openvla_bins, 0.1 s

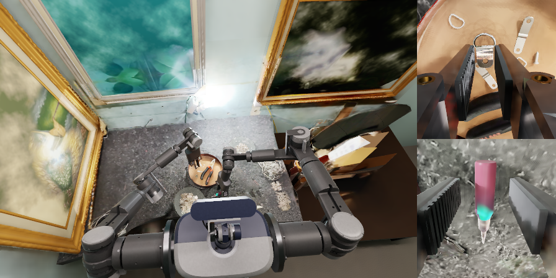R 72 318 1304, -7 58 81, 44 75 -50, 39. L -76 172 1389, 9 61 79, 78 -54 33, 16. Camera 1290, -1 -55 -84

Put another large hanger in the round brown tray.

128 128 129 128 128 128 118 128 128 128 128 128 128 45
